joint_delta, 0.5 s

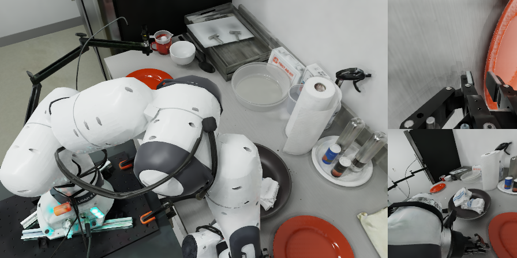R joints -40 51 -6 -121 150 140 -81, 410 -370 31, 66 -25 -71, 67 -24 70, 20. Camera 105 -470 1064, 27 52 -81, 89 -46 0

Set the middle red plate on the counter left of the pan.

R498493499490498484501499
